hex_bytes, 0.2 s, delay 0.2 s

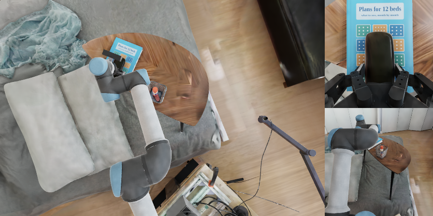R -247 1329 352, 8 98 20, 93 0 -38, 62. Camera 1361, 0 99 11, 100 0 0

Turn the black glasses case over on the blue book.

7E58017EB80A863800000
